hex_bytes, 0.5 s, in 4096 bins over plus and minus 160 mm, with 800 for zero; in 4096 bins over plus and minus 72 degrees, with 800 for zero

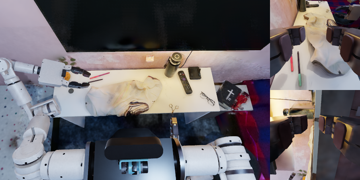R 286 1178 219, 3 -1 100, 0 100 1, 39. L -308 985 445, 88 47 1, 1 1 -100, 63. Camera 1181, 0 93 36, 100 0 0

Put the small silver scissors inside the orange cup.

800800800800800800A54800800800800800800618
